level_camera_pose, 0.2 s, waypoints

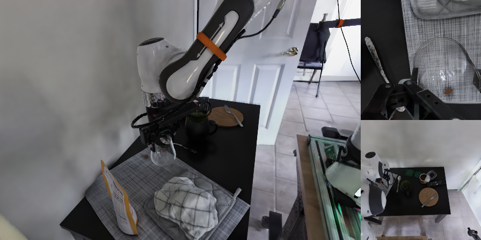R -77 448 531, 1 100 -2, -77 -1 -64, 76. Camera 545, -2 54 84, 100 3 0
R481612383501600498423499436076

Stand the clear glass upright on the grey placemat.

R480615383500600500422500437036
